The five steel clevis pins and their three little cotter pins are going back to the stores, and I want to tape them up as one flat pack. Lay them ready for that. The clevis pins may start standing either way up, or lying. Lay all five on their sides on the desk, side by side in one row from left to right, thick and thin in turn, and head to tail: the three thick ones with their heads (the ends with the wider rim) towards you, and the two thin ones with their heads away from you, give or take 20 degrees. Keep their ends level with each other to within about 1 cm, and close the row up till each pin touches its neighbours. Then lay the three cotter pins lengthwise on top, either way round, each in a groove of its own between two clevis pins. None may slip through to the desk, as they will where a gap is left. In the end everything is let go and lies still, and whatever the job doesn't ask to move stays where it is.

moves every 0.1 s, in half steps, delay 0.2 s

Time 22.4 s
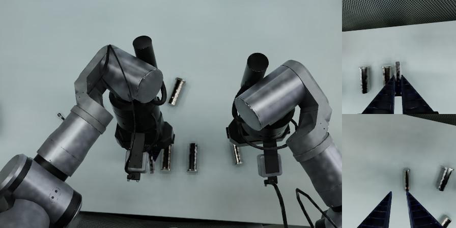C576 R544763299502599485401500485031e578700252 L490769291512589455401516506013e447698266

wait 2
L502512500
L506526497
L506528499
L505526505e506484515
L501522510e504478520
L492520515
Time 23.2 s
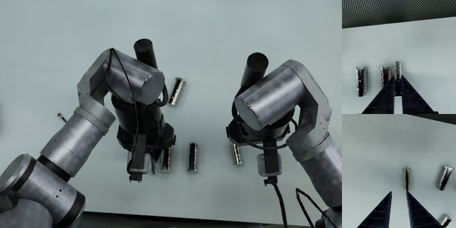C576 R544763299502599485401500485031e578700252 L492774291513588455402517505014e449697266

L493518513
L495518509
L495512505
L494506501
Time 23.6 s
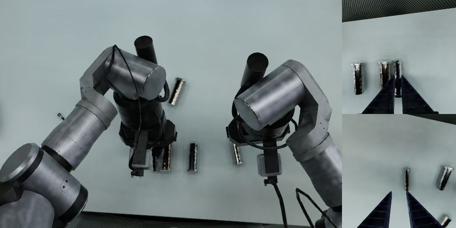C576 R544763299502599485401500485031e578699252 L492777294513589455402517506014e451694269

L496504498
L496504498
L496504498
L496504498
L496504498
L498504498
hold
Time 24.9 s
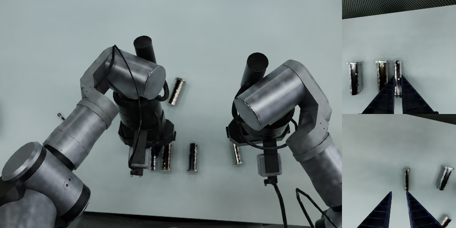C576 R544763299502599485401500485031e578699252 L491778294512589456401516506016e451694269

L496474502
L504446530516504496500
L511424555529508490500e437482512
L529446593551514486509e447480510
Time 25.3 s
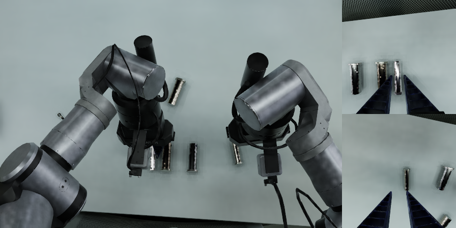C576 R544763299502599485401500485031e578699252 L490773295511590459401515507025e447694269

L541480620567520488509
L551494619567520488510
L546498617565518490506
L534516585548514494505
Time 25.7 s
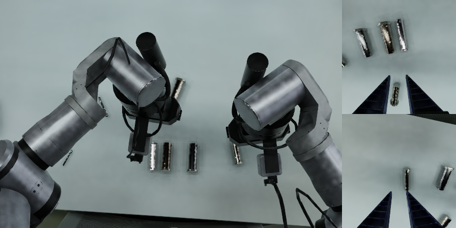C576 R544763299502599485401500485031e578699252 L497767319517598499405517525036e440693269

L522534552530510496500
L511524521514504498500e510518487
L502506502e505510491
L506494499
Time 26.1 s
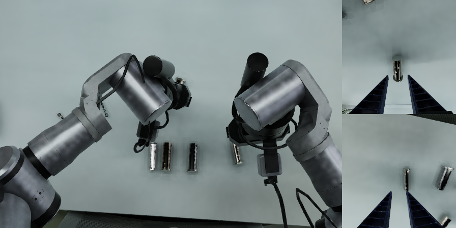C576 R544763299502599485401500485031e578699252 L502772332520595523408511536040e440696267

L506494501
L504496502
L504496502
L502496502
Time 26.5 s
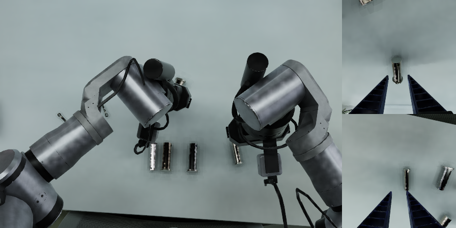C576 R544763299502599485401500485031e578699252 L502772332521595523408511536040e441697267

L502496502
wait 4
R482520498 L504512502
R465542496 L508524503500496500500
R467548492 L507528505
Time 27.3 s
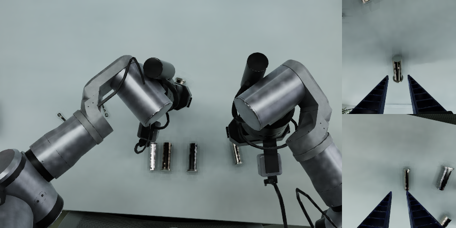C576 R543764300503599486401501486031e577700252 L503772332521595523408512536040e442697267

R483546492e503494506 L505528505
R493526493e515486510 L501520506
R504506500 L498514504
L498508502500500500460
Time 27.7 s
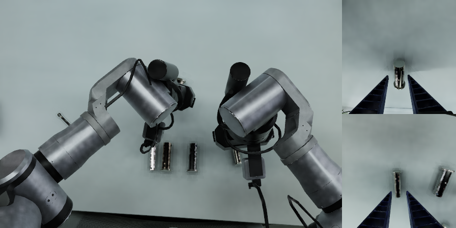C576 R538772299502599485401500486031e575700253 L504777333521595524407512535040e445697266

L500504500500500500460
Re515486508 L494468497500508502476
Re518482512 L487434493500516504481
R506500501 L480434486503548512481
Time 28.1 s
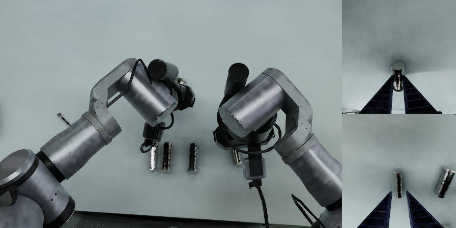C576 R538772299502599485401499486031e577699254 L504776332521595522408511537020e444696267

L480454470502576518481
R500502496 L475480463502584520490
Re517482510 L477492462502586518490
Re518478514 L475500461500584514490
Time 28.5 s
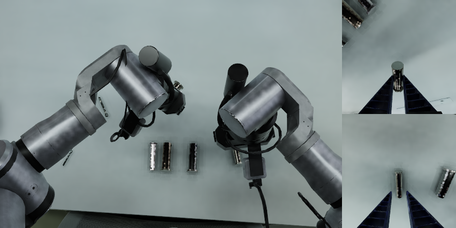C576 R538772299503599485401500485031e578697255 L500766327519597514436502576020e437691270

R504500503 L475500463499584512490
R498500498 L473500461499584510490e494494503
L473500461497584506490e498496502
L477500458494584503490
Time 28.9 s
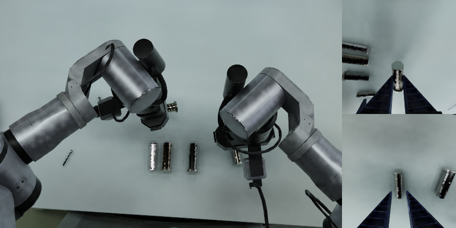C576 R539772299503599485401500485031e580695256 L495766318515599502497498600020e434687273

Re516480512 L473500463496584502490
Re516480512 L475500463496584498490
R504500502 L475502461494584497490
L473502461493584493490
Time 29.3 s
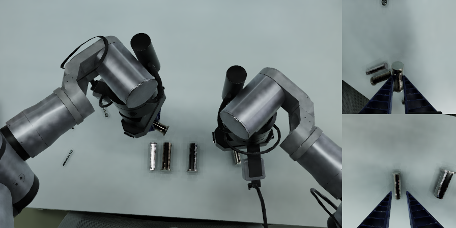C576 R538772299503599485401501485031e581693257 L491766308512599489559502580020e434686274

L473500461491584491490
L471504461491582489490e504504498
Re511484509 L475506461492582485490e506508497
Re511482509 L484526466492560487490
